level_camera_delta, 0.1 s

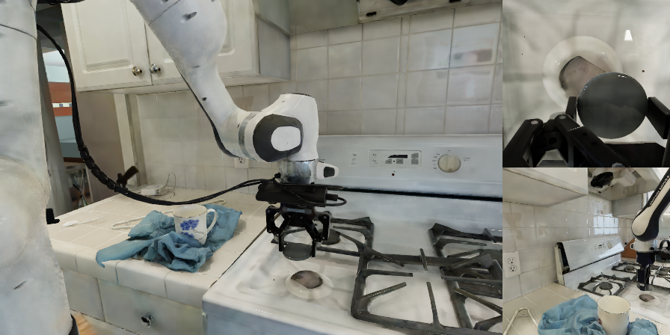R 86 335 599, -2 100 -1, -92 -1 38, 68. Camera 377, -1 22 98, 100 6 0

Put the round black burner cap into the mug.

R456460516502504498459
